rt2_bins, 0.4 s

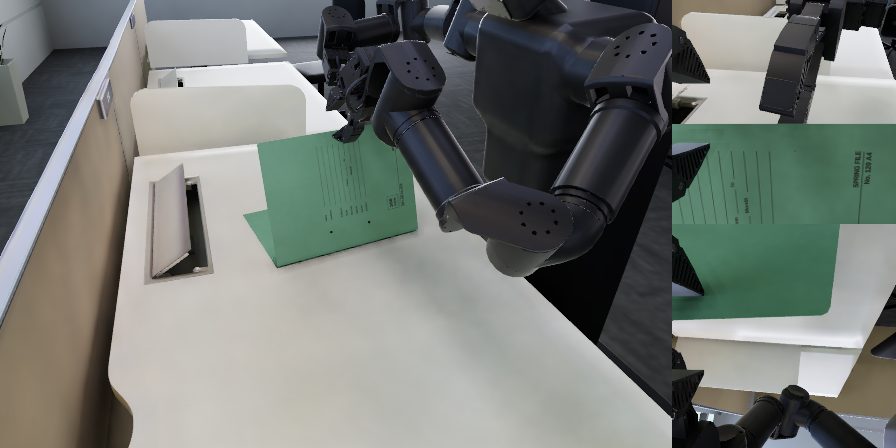R 266 -176 262, 13 92 -36, -5 37 93, 60. L 337 -155 284, 11 -81 -58, -7 57 -82, 50. Camera 639 757 609, -27 -82 -51, -95 31 0

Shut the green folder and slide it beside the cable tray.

0 128 128 128 128 128 128 113 128 125 128 128 128 128 136
